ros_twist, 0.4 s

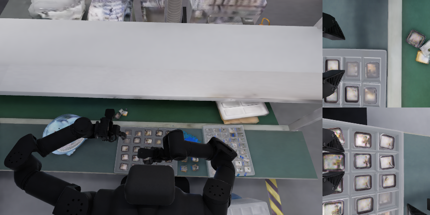R 227 52 54, 1 46 -89, 100 -1 0, 39. L 335 229 97, 0 0 -100, 0 -100 0, 60. Camera 68 -34 1157, 41 0 -91, 3 -100 1

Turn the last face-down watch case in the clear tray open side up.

right_twist: {linear: {x: 0.000, y: 0.003, z: -0.032}, angular: {x: 0.01, y: 0.00, z: 0.00}}
right_gripper: {position: 0.028}
left_twist: {linear: {x: 0.000, y: 0.000, z: 0.000}, angular: {x: 0.00, y: 0.00, z: 0.00}}
left_gripper: {position: 0.060}
